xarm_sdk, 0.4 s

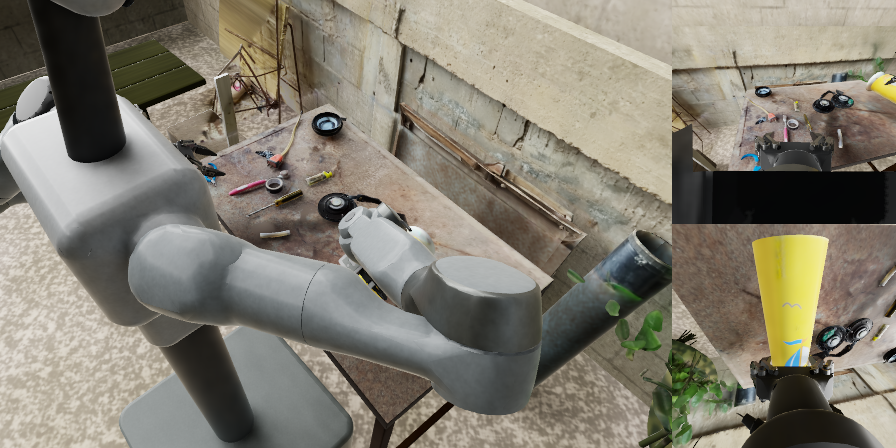R 443 -213 115, 55 12 -83, 8 98 20, 88. L 295 328 134, 78 -23 -58, -28 -96 0, 89. Camera -75 -571 926, 44 50 -75, 75 -66 0
right.set_servo_cartesian([443.1, -212.5, 115.0, 166.7, 31.7, 168.4])
right.set_gripper_position(841)
left.set_servo_cartesian([294.8, 328.0, 134.1, 179.7, -54.5, -16.0])
left.set_gripper_position(850)

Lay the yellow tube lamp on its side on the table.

right.set_servo_cartesian([444.3, -213.3, 109.2, 166.6, 31.9, 168.3])
right.set_gripper_position(740)
